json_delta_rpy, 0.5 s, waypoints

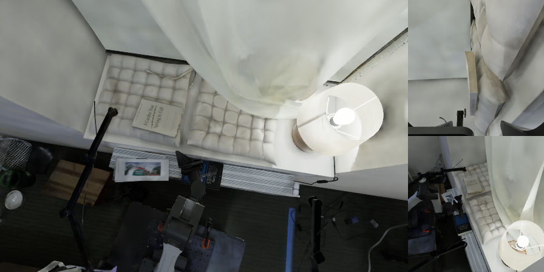R 465 113 80, 82 57 -9, -7 -5 -100, 72. Camera 364 -45 1046, 22 8 -97, 33 -95 0

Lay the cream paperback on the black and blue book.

{"arm": {"position": {"x": 3.7, "y": 7.8, "z": 1.5}, "rotation": {"roll": 1.1, "pitch": 0.0, "yaw": -0.5}, "grip": 1.00}}
